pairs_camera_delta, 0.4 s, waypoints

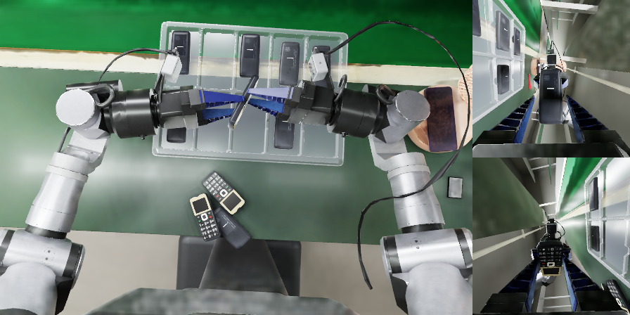R 29 -119 674, -97 -24 -1, -6 19 98, 47. L 3 -101 669, 99 -15 8, 5 -19 -98, 67. Camera 854, 0 -5 -100

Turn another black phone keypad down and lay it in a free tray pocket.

R: position x=+0 y=+0 z=+0 grip=-16 | L: position x=+2 y=-1 z=-1 rotation rx=-0.2 ry=+0.2 rz=-0.1 grip=-37
